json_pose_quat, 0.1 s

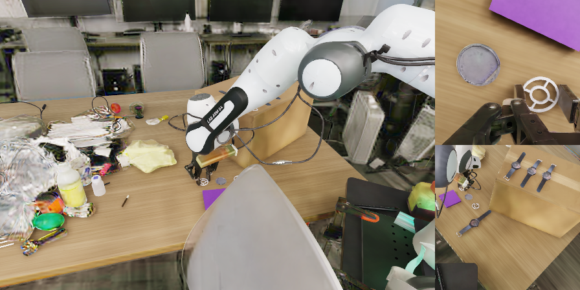R 682 -153 12, -1 0 -100, 51 86 0, 36. Camera 309 544 700, 35 -76 -55, -90 -43 3
{"arm": {"position": [0.682, -0.153, 0.012], "rotation": [0.003, -0.266, -0.964, 0.002], "gripper": 0.036}}

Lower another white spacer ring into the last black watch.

{"arm": {"position": [0.681, -0.149, 0.010], "rotation": [0.002, -0.266, -0.964, -0.004], "gripper": 0.000}}
